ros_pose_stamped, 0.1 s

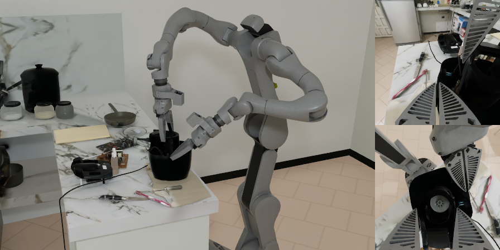R 456 85 207, -9 0 -100, 64 77 -6, 86. L 461 189 144, 74 -21 -64, -28 -96 0, 4. Camera 960 1750 887, -32 -88 -34, -94 34 0
right_pose: {position: {x: 0.4562, y: 0.0849, z: 0.2069}, orientation: {x: -0.339, y: -0.939, z: 0.018, w: 0.043}}
right_gripper: {position: 0.0856}
left_pose: {position: {x: 0.4609, y: 0.1892, z: 0.1437}, orientation: {x: 0.898, y: -0.126, z: 0.418, w: 0.060}}
left_gripper: {position: 0.0036}

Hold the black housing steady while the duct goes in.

right_pose: {position: {x: 0.4581, y: 0.0840, z: 0.2003}, orientation: {x: -0.338, y: -0.940, z: 0.018, w: 0.039}}
right_gripper: {position: 0.0458}
left_pose: {position: {x: 0.4610, y: 0.1891, z: 0.1440}, orientation: {x: 0.898, y: -0.126, z: 0.418, w: 0.060}}
left_gripper: {position: 0.0000}
